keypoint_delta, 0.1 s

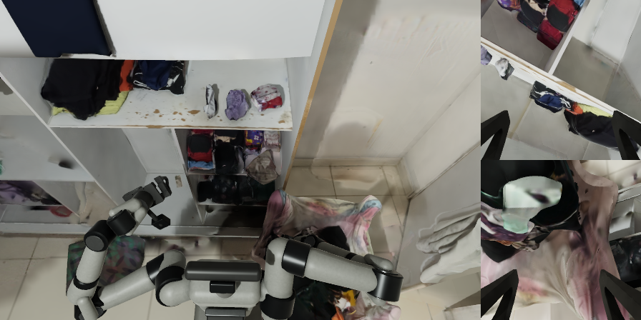R 220 1250 331, -1 99 16, -94 -7 34, 73. L -274 829 420, 6 60 80, -87 43 -26, 89. Camera 920, 0 85 53, 100 0 0

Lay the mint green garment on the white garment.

R519534471508499489498504488
